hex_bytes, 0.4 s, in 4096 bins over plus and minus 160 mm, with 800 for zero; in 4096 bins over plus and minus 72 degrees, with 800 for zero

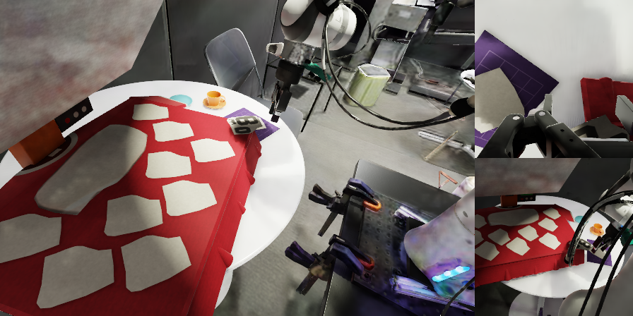R 154 409 636, -17 96 -23, -4 -24 -97, 65. Camera 526, 7 69 72, 100 -10 0

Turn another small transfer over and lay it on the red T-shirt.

7D182881B66166EAC7744
